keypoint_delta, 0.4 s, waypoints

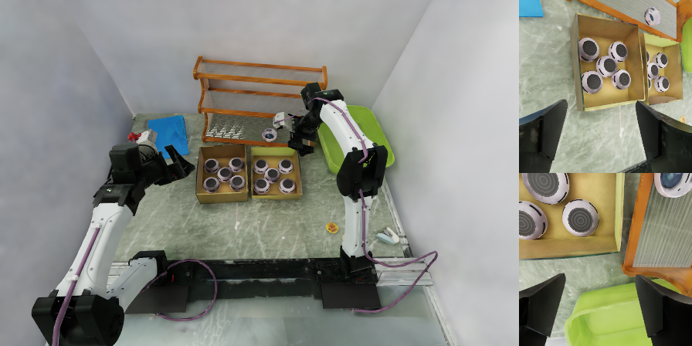R 174 710 578, -34 93 12, 2 -13 99, 87. L -242 647 413, 32 52 79, 87 -49 -4, 87. Camera 854, 2 85 53, 100 -2 0

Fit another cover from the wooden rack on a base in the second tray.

R500494499498499495493496504 L500500500504498500496503500
